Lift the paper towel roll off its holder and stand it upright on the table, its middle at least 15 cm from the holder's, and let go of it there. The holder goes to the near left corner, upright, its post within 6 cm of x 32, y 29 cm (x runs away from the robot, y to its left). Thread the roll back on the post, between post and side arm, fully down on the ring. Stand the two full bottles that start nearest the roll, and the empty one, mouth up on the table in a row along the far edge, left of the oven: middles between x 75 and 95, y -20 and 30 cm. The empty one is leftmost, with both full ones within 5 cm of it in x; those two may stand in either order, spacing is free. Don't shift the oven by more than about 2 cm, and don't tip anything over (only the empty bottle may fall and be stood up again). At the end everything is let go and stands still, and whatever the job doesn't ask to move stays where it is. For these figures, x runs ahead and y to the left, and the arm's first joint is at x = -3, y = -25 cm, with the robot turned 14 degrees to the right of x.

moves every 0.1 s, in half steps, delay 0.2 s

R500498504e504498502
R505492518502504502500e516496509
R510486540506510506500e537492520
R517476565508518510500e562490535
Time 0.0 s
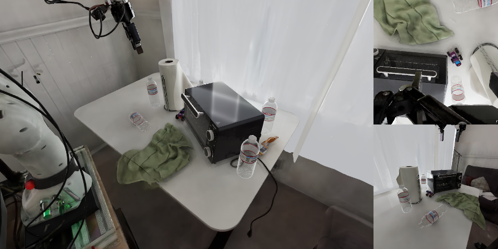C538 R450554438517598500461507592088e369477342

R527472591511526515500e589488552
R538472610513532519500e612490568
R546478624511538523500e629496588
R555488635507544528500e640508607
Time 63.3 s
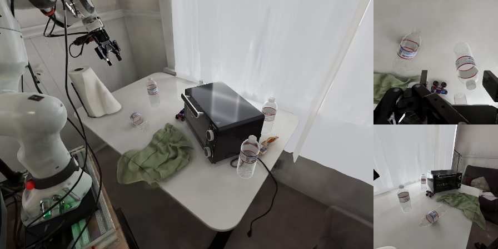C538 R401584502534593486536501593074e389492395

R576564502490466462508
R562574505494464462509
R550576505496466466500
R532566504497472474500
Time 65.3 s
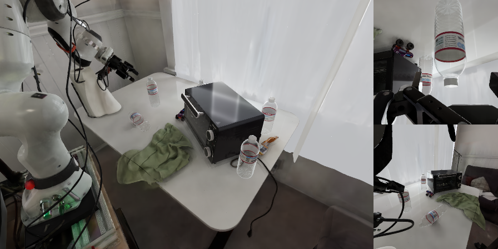C538 R423608505574568496504501600087e386501405

R498502494
R500496494
R500492496
R500492496
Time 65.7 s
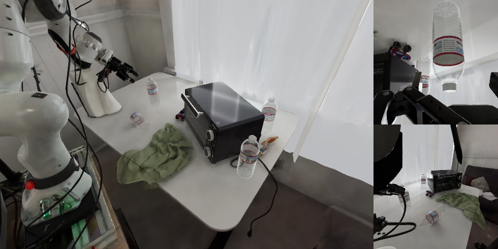C538 R422610504574568498502500600087e385501405

R500494498
hold
hold
hold
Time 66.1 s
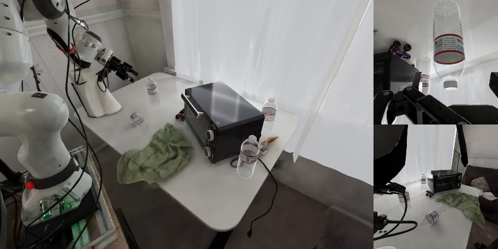C538 R422609504574568499502500600087e385500404

hold
R522522503
R544542506
R556552507
R568568507
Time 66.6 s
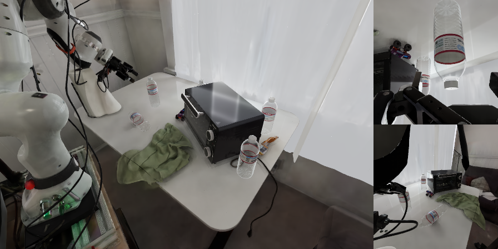C538 R424609504574568499502500600087e386500404

R573574508
R567574509
R563568509
R557564511
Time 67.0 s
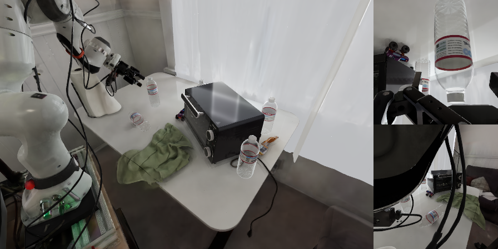C538 R434618503574567499502500600087e389503407

R545552514
R537542516
R527530519
R519522521
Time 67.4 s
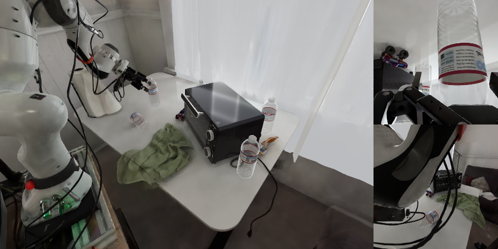C538 R441625502574568499502500600087e391506409

R513516521
R511514519
R509512520
R509512520
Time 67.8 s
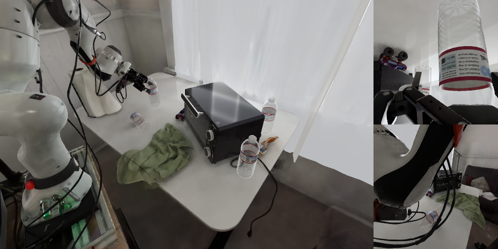C538 R442627502574568499502500600087e392507410

R509512520500500500460
R509512520500500500460
R509512516500500500460
R505510510500500500460
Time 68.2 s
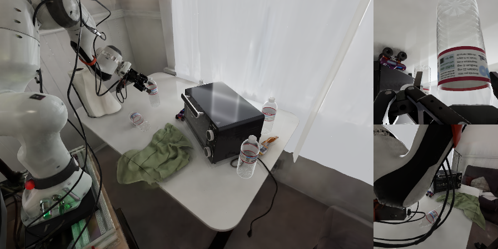C538 R443627503574568499502500600080e392508410

R502508502498500500460
R500508496498500502460
R498508496498500502460
R498508496498500502460
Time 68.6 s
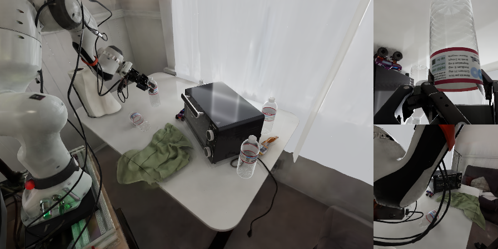C538 R444627505574567500501499600058e392509411

R498508496
R498508496
R498508496
R498508496
R498486496
R496464496
R496446496
R496426496
R496428494
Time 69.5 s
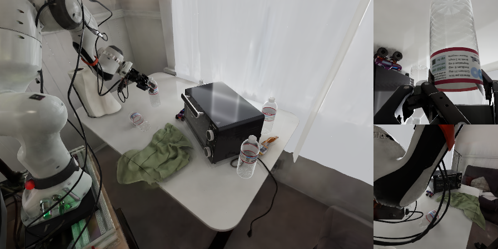C538 R444627505574568500502499600057e393509411

R495434490
R493448484
R493458480494502500490
R493466480494502500490
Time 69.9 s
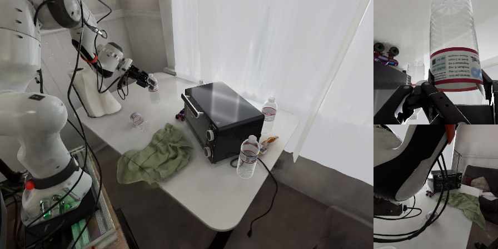C538 R444622507573568501501498600057e393507409

R495476482
R497488486
R499496490
R500502496
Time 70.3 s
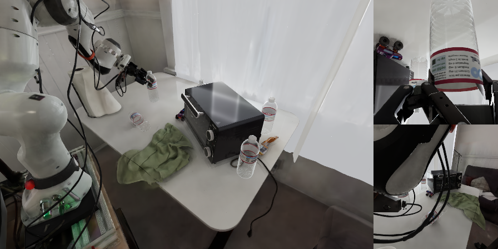C538 R443618505573568499501500600057e393505408

R500504500
R502504504
R502502506
R502502506
